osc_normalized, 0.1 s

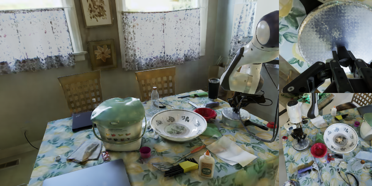R 382 -550 91, 19 -27 -94, 81 58 0, 21. Camera 160 554 629, 64 -68 -37, -75 -66 -7

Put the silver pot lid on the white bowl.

[0.004, 0.005, 0.052, 0.000, 0.000, 0.000, 1.00]
